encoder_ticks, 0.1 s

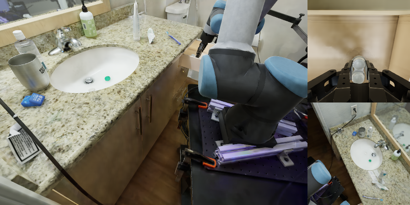R joints -276 -57 116 -151 -81 107, 115 -562 -94, 16 -6 -99, 39 92 0, 23. Camera 297 349 372, 7 -69 -72, -99 -13 4
-1094,1396,3364,327,1131,3265,23

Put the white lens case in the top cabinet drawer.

-1094,1412,3366,309,1131,3265,10
